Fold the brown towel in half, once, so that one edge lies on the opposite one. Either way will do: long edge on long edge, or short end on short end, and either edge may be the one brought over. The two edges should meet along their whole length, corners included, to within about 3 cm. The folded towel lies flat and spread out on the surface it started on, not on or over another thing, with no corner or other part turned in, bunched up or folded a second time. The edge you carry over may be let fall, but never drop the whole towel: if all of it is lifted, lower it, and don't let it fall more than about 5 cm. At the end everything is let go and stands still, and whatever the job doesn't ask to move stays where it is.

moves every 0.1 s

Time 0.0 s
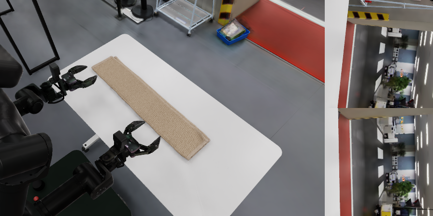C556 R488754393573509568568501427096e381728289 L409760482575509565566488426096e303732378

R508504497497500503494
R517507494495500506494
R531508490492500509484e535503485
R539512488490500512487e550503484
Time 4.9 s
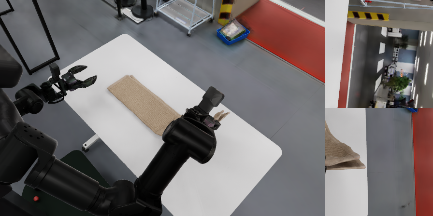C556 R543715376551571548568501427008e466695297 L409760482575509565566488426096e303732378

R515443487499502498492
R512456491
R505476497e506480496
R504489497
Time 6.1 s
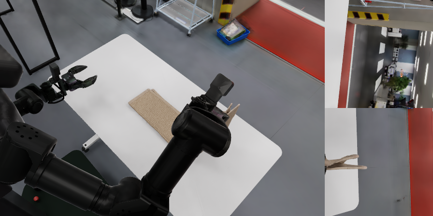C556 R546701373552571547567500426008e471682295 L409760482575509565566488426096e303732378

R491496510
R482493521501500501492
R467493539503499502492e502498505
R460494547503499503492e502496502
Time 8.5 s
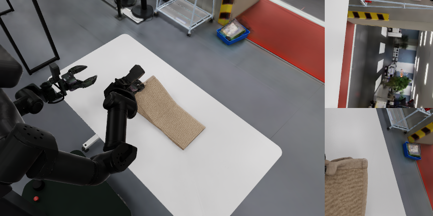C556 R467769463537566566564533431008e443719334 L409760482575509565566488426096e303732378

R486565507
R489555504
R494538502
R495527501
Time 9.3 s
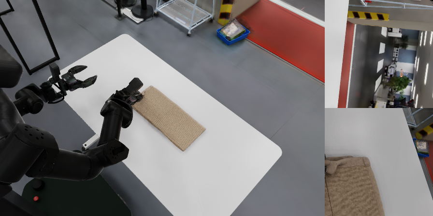C556 R464790465537567565563533430008e436721340 L409760482575509565566488426096e303732378

R498500501
R498500501
R498500501
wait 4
R499500500501500500522
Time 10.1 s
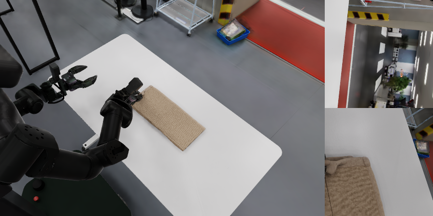C556 R463790465537567565563533430009e436722340 L409760482575509565566488426096e303732378

R499500500501500500522
R500501499500500501519
R501500499500500500508
hold
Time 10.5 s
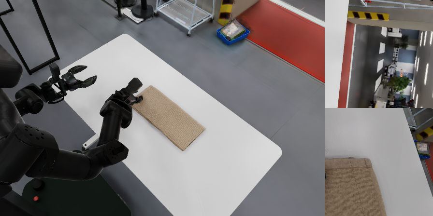C556 R463790465536567565564534431029e435722340 L409760482575509565566488426096e303732378

R502500499
hold
hold
R497488497500501500509
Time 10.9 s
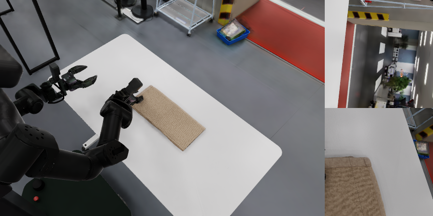C556 R463790465537567565563533430030e436722339 L409760482575509565566488426096e303732378

R494476494500500500509
R486464489501499501515
R482459482500500500511
R475460476501500500514
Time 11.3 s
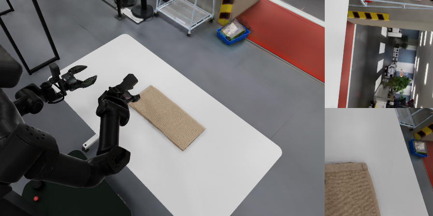C556 R458776459537567564563533430045e439723331 L409760482575509565566488426096e303732378

R471463472501499501509
R474476471500499501510
R478482475501499500506
R487492485
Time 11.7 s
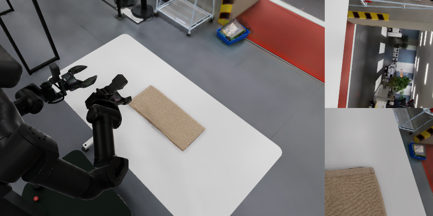C556 R449767449536566565563534430055e439724322 L409760482575509565566488426096e303732378

R495498494
hold
hold
hold
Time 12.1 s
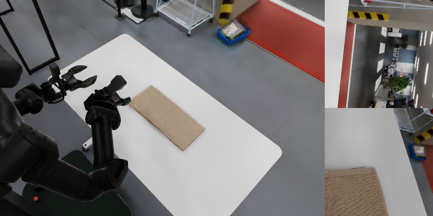C556 R448767448536566566564534431055e439725320 L409760482575509565566488426096e303732378

hold
hold
hold
hold
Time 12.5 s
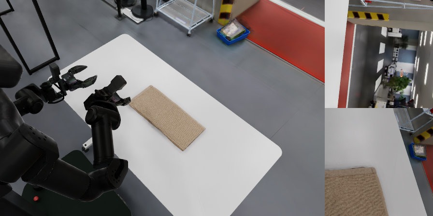C556 R448767448536566565563534431055e439725320 L409760482575509565566488426096e303732378

hold
hold
hold
hold
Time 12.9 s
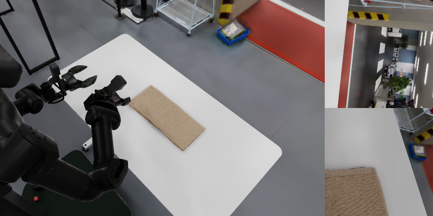C556 R448767448536566565563534431055e439725320 L409760482575509565566488426096e303732378

done
